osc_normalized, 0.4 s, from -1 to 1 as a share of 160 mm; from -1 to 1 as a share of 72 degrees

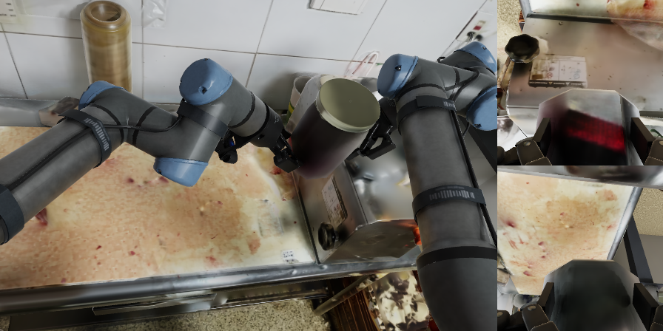R 457 -426 391, -6 60 -80, -100 -10 0, 73. L 442 -308 382, 7 -73 -68, 99 10 0, 73. Camera 5 1 969, 54 -27 -80, -16 -96 22

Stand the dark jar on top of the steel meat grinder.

[-0.016, -0.134, 0.000, 0.000, 0.000, 0.000, -0.64, -0.023, -0.134, 0.001, 0.000, 0.000, 0.000, -0.64]
